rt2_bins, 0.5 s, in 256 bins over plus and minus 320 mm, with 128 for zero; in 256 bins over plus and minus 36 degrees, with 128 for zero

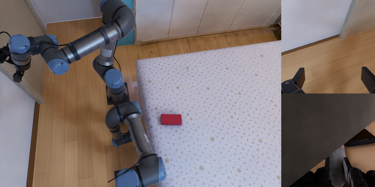R 239 -84 -506, 65 -68 -34, -73 -68 -4, 24. L -480 314 365, -44 17 -88, 33 94 2, 88. Camera 58 -365 1228, 8 46 -88, 99 -17 0

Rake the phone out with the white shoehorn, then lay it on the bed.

0 123 121 128 129 128 104 254 128 128 128 128 128 128 0
